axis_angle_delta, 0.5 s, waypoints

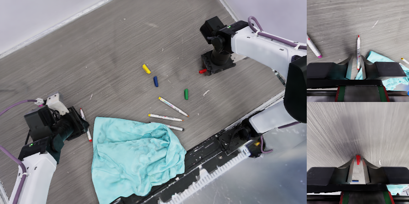R 274 -323 16, -5 -18 -98, -97 23 1, 32. L 340 197 21, 37 -28 -88, -18 -96 23, 29. Camera 157 2 752, 16 -10 -98, -53 -85 0

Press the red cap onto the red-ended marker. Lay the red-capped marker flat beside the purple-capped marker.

right position: 0.0 0.0 0.6; rotation: -0.62 -0.76 -0.18 0.2; gripper: 0.0
left position: 0.0 0.2 -0.2; rotation: -0.78 -0.33 -0.53 0.5; gripper: 0.0
